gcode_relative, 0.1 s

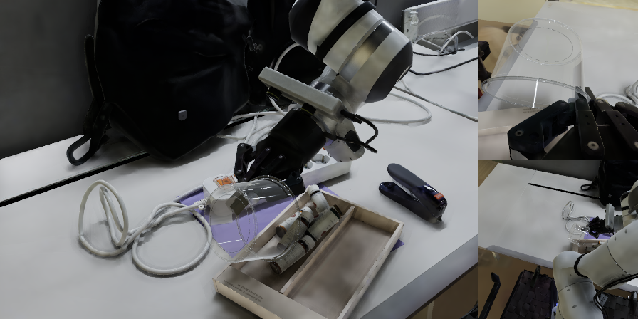R 440 50 129, -9 90 -43, 99 12 4, 6. Camera 20 359 544, 67 -50 -55, -60 -80 0

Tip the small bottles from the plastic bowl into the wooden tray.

G91 G1 X2.8 Y5.6 Z-2.0 A-3.9 B-0.3 C0.3 S0.0
